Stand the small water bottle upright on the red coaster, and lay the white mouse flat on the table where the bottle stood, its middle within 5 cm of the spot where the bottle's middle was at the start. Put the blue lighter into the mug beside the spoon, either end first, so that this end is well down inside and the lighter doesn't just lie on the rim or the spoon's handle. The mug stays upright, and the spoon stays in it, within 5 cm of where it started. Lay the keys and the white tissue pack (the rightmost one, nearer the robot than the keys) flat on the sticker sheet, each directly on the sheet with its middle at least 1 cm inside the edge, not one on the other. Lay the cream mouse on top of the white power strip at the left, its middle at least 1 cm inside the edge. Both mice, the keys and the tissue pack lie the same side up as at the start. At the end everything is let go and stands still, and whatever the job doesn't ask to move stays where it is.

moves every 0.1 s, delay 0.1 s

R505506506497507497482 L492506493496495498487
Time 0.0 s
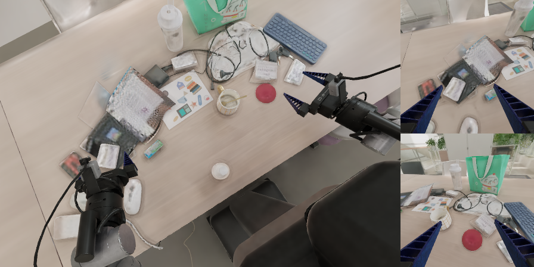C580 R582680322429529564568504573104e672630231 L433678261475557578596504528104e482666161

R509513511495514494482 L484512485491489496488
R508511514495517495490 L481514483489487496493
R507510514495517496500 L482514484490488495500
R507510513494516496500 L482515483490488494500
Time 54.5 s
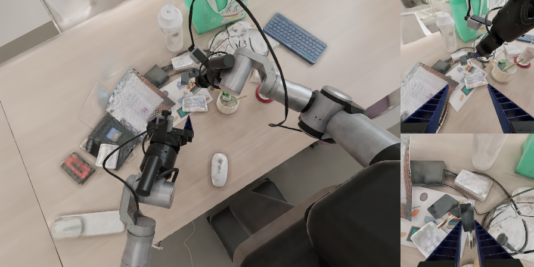C580 R502715345457582539567500574025e587650286 L486685298519547586598501478080e465655173

R490529495
R496528497
R500523499
R500517498e493495500
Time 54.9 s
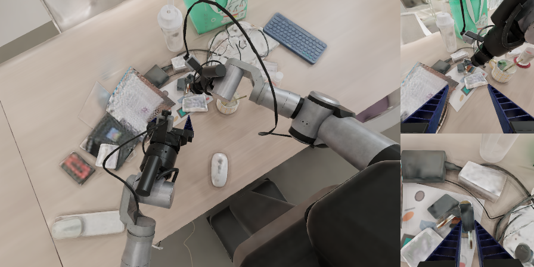C580 R499726343457582539568500574025e580649283 L486685298519547586598501478080e465655173

R499508498500500500514e497495502
R501502501501500499512
R500499501500500500509
hold
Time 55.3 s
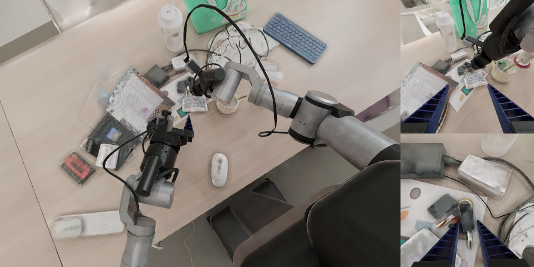C580 R499729343458582539568500574036e579649283 L486685298519547586598501478080e465655173

hold
hold
R499486500
R499475500
R498477500
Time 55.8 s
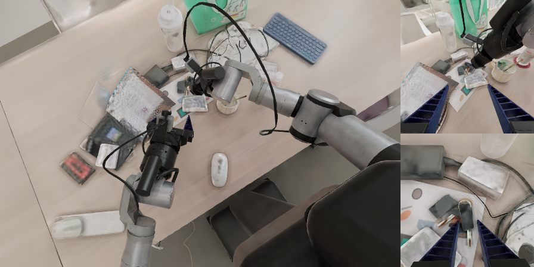C580 R499726343458582539568500573036e580648284 L486685298519547586598501478080e465655173

R499483499500500500540
R500484499500500500540
R499484500500500500529
R499487500500500501510
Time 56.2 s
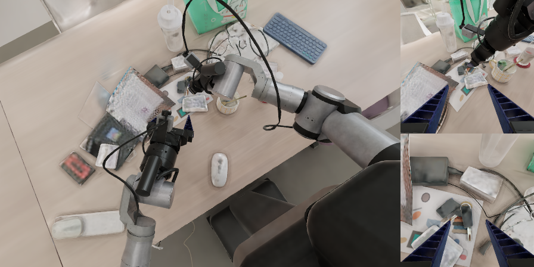C580 R499718343458582539568500574073e583647286 L486685298519547586598501478080e465655173

R499489500
R500492500e503494506
R500494499e502494506
R499493501
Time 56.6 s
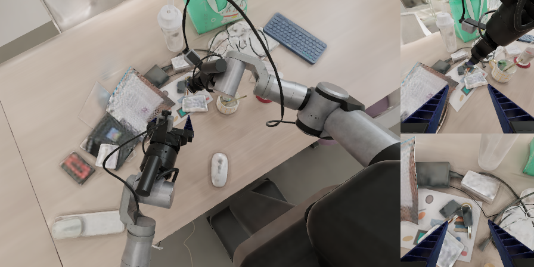C580 R499714343458582539568501573079e584646288 L486685298519547586598501478080e465655173

R499493499
R500493500
R500495500
R499498500
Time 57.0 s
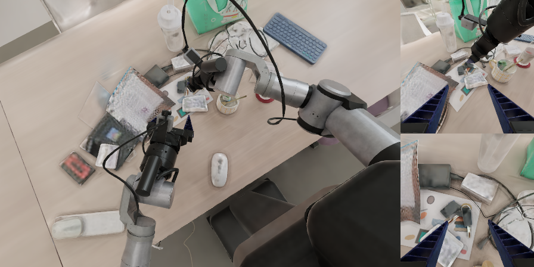C580 R499712343458582539568500574079e585645289 L486685298519547586598501478080e465655173

hold
hold
hold
hold
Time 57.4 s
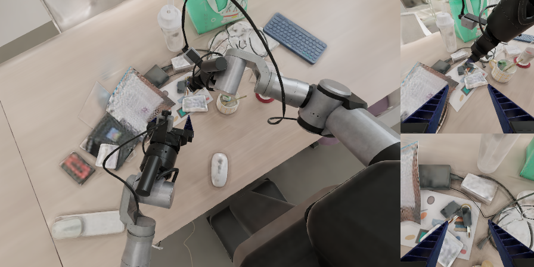C580 R499712343458582539568500574079e585645289 L486685298519547586598501478080e465655173

hold
hold
hold
hold
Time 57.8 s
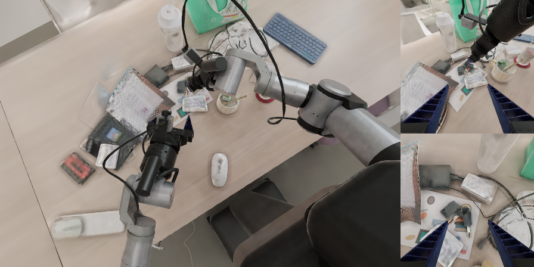C580 R499712343458582539568500574079e585645289 L486685298519547586598501478080e465655173

hold
hold
hold
hold
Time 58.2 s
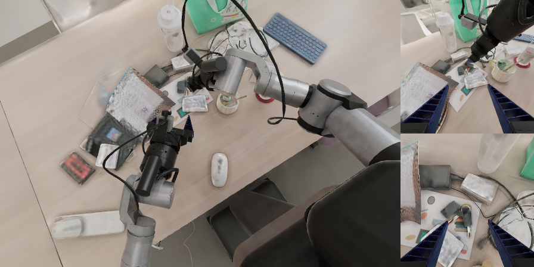C580 R499712343458582539568500574079e585645289 L486685298519547586598501478080e465655173

done
